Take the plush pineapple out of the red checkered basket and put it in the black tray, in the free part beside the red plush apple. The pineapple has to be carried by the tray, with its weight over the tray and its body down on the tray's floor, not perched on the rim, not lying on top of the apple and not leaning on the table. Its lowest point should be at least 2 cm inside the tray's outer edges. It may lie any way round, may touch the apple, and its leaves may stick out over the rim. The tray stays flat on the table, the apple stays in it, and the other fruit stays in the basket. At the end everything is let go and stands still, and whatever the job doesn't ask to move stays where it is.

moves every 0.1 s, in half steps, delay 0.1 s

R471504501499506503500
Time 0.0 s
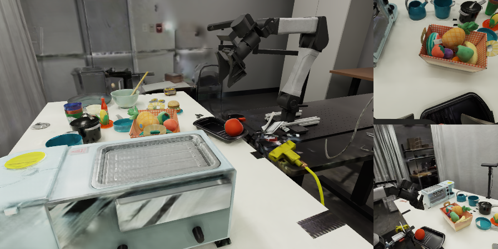C524 R535550460431568475466500594073

R442506500501510506500
R416512499501516509500
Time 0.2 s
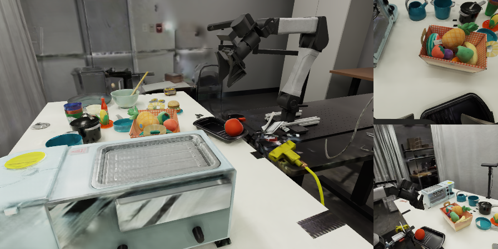C524 R534550460430567475466500594073

R399522502502522508500
R397528508503528510500
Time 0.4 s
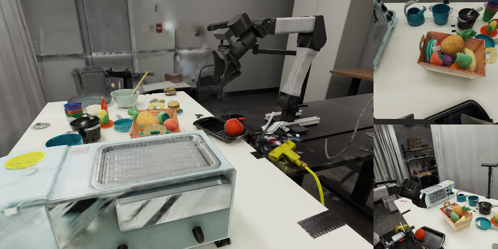C524 R528550459428565476468499595073

R395524512503532512500
R394520514502536515500
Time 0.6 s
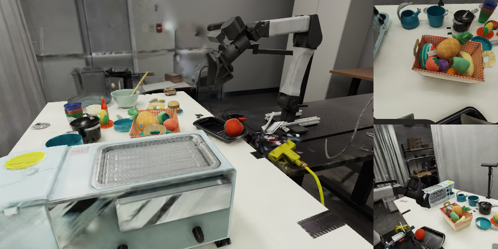C524 R521552459426564481473498596073

R392518514501538518500
R393520513501540518500
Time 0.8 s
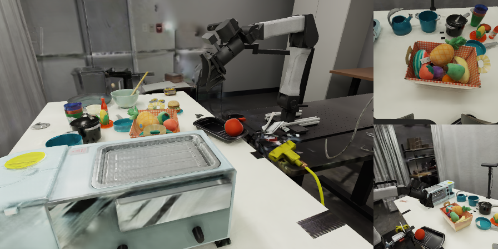C524 R514553459422561486480497598073

R395524512501540518500
R397526510501540518500
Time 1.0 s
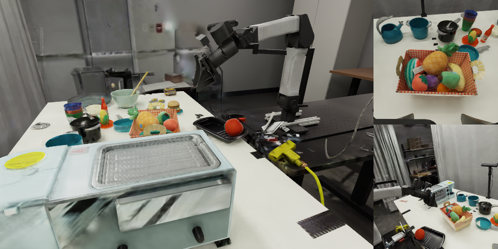C524 R506554460419558494489495599073

R398528512502542520500
R398528509502540520500
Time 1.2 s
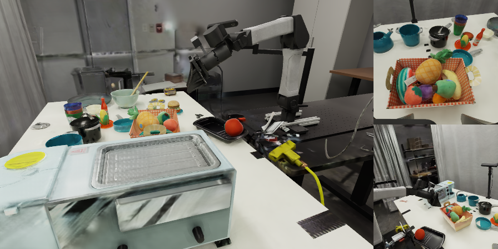C524 R498555461416554501498494600073

R401530506501540518500
R403532505501536518500
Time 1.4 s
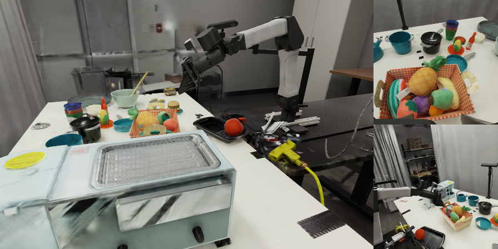C524 R490556462414550510508494600073

R404534504500536516500
R409540503502534515500
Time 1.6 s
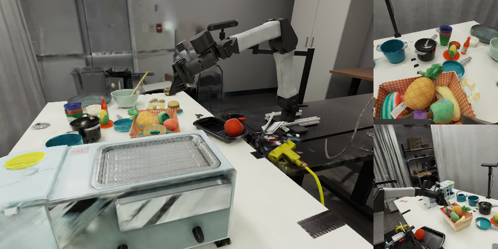C524 R483557462412545517516494599073

R410542502503532512500
R441540503502522508500
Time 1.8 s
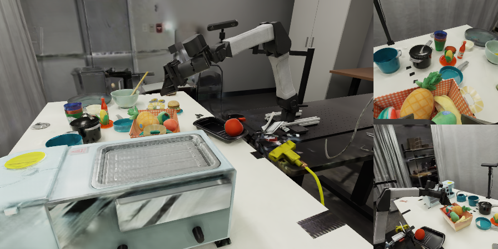C524 R475558462412541523523495597073

R448542503502518503500
R453542503501516502500
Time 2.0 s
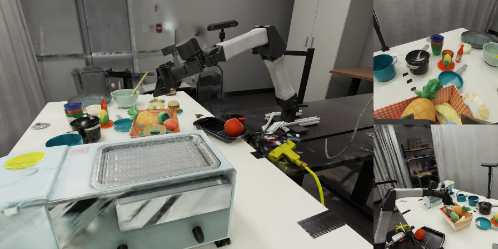C524 R470559462412538528528495596073

R446542500501516502500
R464550503503514498500
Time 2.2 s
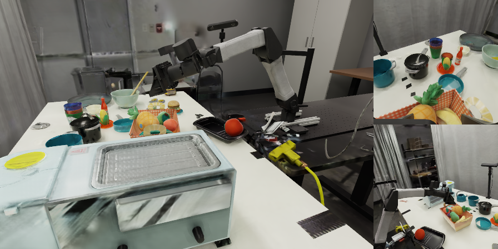C524 R466558462411535530531497595073

R474558506503510493500
R476558507504508491500
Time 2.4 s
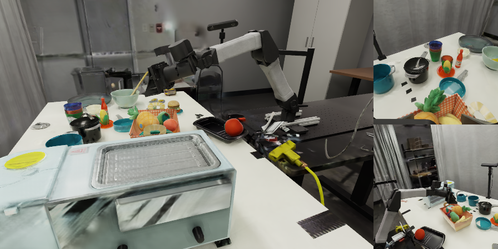C524 R463559461412534532533497594073

R474554506502506492500
R479556503504506491500
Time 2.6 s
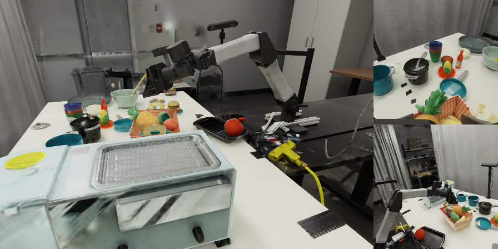C524 R460559461411533532534498594073

R484562505504504488500
R485564506503504486500
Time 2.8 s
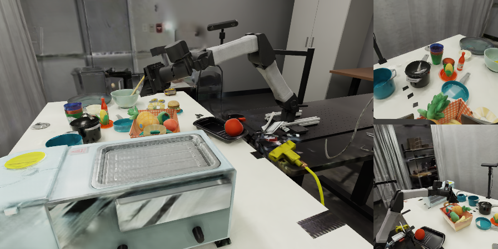C524 R458558460411532532534499594073

R486568508505504485500
R487568510505504485500
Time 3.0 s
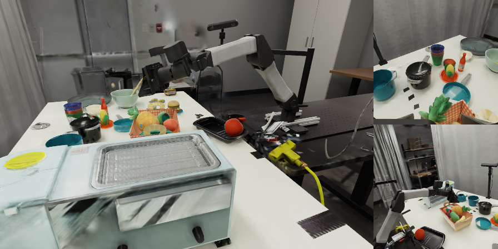C524 R457559460411531532534499594073

R494568513504504484500
R499568514506504483500
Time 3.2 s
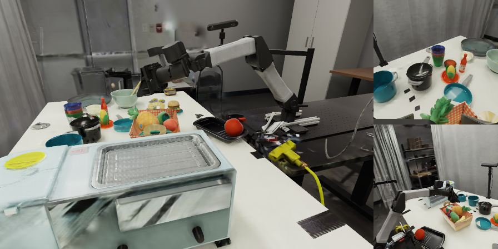C524 R456559459410531532534500594073

R502566515506504483500
R502566515506504483500
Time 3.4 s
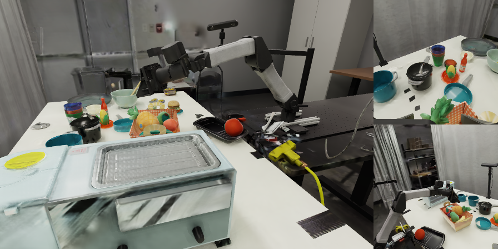C524 R456559459411531532534500594073

R502566515504504484500
R502566515504504484500
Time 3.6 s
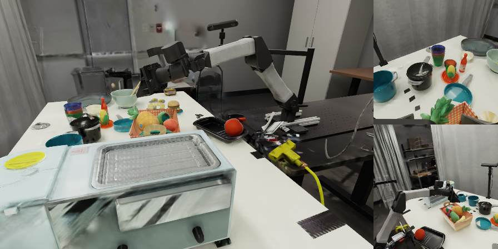C524 R455559459411531532534499594073

R502562515505504485500
R503544512503504489500
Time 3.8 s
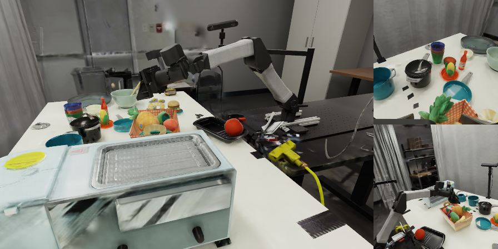C524 R455563460412534533534497594073

R504518507
R501496502
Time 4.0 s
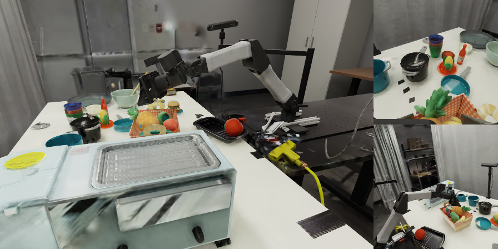C524 R456568461414537534535495594073

R499488498
R499488498
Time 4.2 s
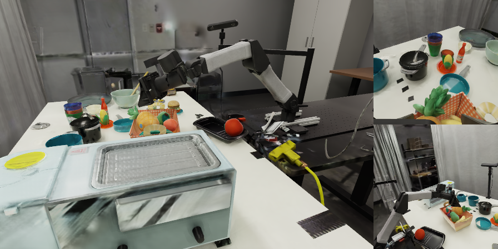C524 R456569461414538535535494593073

R499488498
R499490498
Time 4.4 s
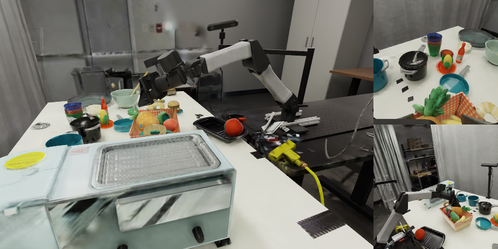C524 R456569462414537535536495593073

R499490498
R499490498
R499490498
R499490498
R499490498
R482504509
R464518517500502504500
R448532526500504507500
R444554531500506504500
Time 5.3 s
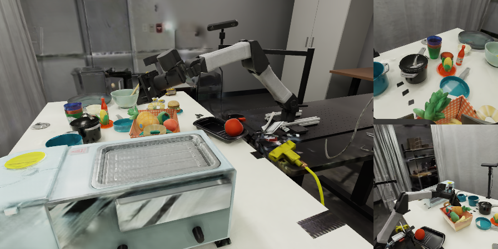C524 R454566462413535535537497593073

R456566528
R465566519502502496500
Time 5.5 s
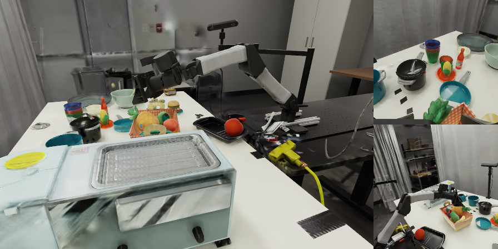C524 R449569465413533537539498592073

R472550512502502499500
R474538506
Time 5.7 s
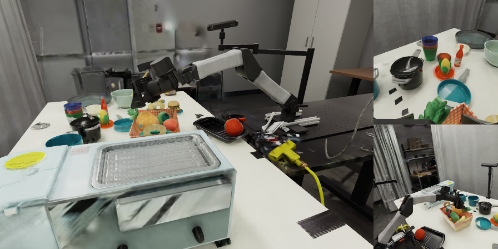C524 R447573467414534539540497592073

R476532507
R480530510
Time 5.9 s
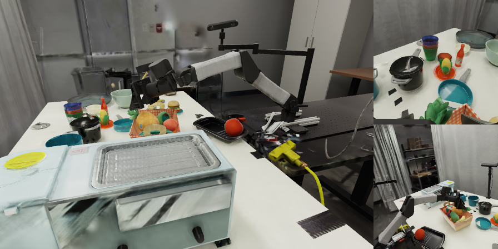C524 R446574467414534539540498591073

R484534512
R483538510502500499500
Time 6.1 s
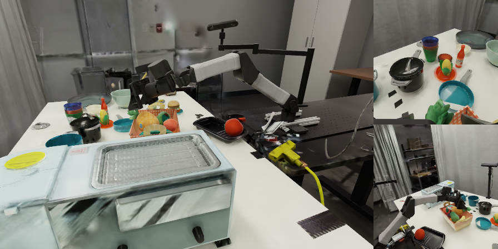C524 R445575467414533539541498591073

R482540509
R482544509
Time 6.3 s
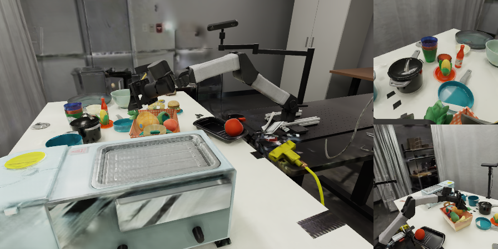C524 R444575468414533539541499591073

R485538506
R490532506
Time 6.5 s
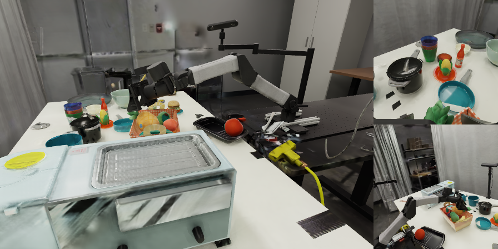C524 R443577468414533540541499591073

R490526503
R492524502
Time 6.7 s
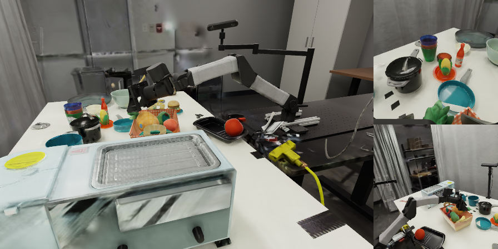C524 R443578468414533540542499591073

R492524502
R492526502
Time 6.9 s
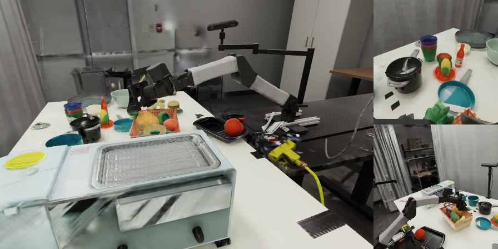C524 R443577468414532540542499591073

R494524501
R497520502
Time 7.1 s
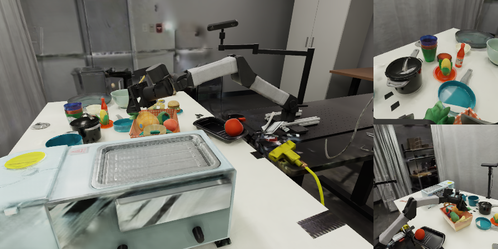C524 R442579469414532540542499591073

R497508499
R498498497
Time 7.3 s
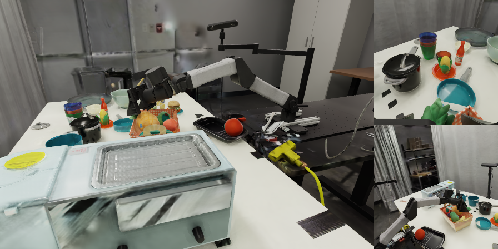C524 R442581469415533540542497591073

R498494497
R500496496
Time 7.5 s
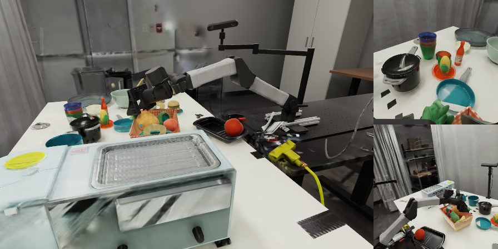C524 R442581469415533540542497591073

R501498497
hold
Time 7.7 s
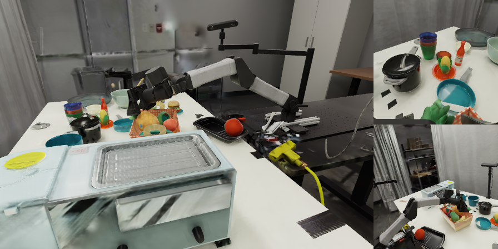C524 R442581469414533540541497591073

R501498497498500501460
R502498499500502500460
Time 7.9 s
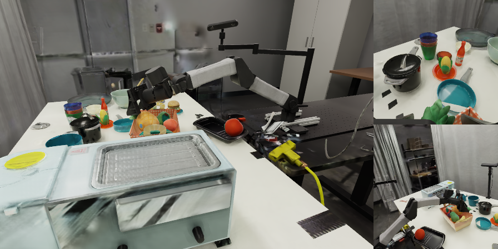C524 R442581469414533540541497591066

R502498499500502500460
R502498499499502498462
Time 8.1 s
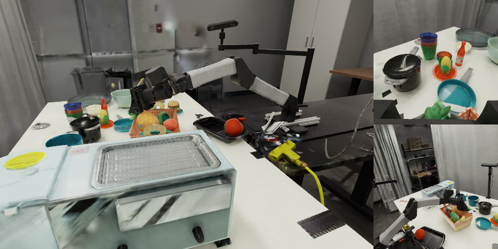C524 R442581469414533540541497591036

R501500497499500498468
R501500497499500498470
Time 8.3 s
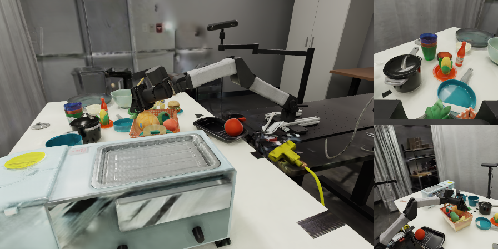C524 R442580469414532540541498591031

R504510500501500497471
R504514500500500496471
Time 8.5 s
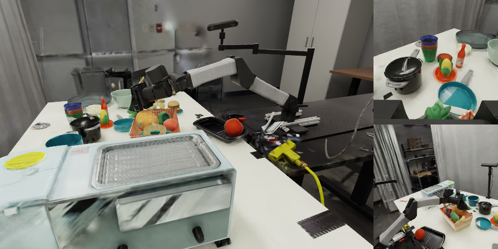C524 R441579469414532539541498591030

R510486501
R516460504
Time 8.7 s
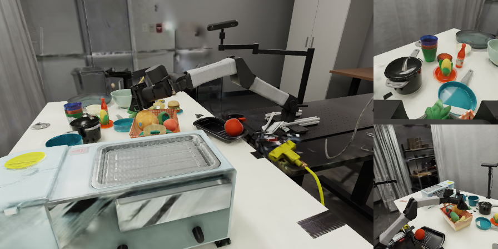C524 R442579469414532539541498591030

R523430507
R527396510
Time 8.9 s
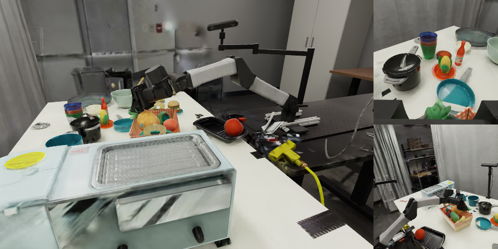C524 R443581469415535540541496591030

R537368515497500507490
R543340521497500511490
